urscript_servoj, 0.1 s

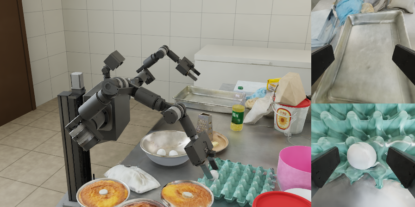R joints 41 89 71 61 16 41 -3, 671 -427 61, 51 -15 -85, -28 -96 0, 69. L joints -97 -2 58 -111 -85 79 -9, 526 614 193, 78 -2 -62, -14 -98 -15, 86. Torso joints 377. Base. Head 0 44. Camera 661 -1646 806, -18 92 -34, 98 19 0
servoj([0.7219, 1.5481, 1.2312, 1.0567, 0.2758, 0.7129, -0.0531]) # right
rq_move(51) # right
servoj([-1.6970, -0.0351, 1.0044, -1.9442, -1.4852, 1.3819, -0.1487]) # left
rq_move(0) # left
set_torso([0.377])
set_base([0.000, 0.000, 0.0000])
set_head([-0.0001, 0.7682])

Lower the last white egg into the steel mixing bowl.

servoj([0.6889, 1.5417, 1.2325, 1.0383, 0.2817, 0.6980, -0.0553]) # right
rq_move(50) # right
set_base([0.000, 0.000, 0.0005])
set_head([0.0000, 0.7659])
